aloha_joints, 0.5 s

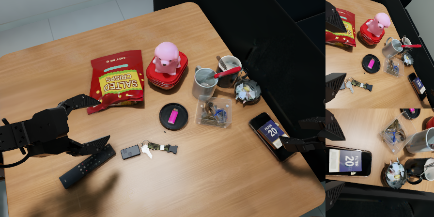R joints 45 -44 -56 -148 -78 80 -4, 290 -369 101, 47 16 -87, 32 -95 0, 78. L joints -45 76 -40 -131 30 29 -48, 425 137 230, 33 -64 -69, -91 -1 -42, 78. Camera 163 61 777, 41 -12 -90, -29 -96 0
[-0.783, 1.333, -0.691, -2.284, 0.524, 0.512, -0.836, 0.72, 0.787, -0.768, -0.982, -2.587, -1.356, 1.401, -0.066, 0.72]

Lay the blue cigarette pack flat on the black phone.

done
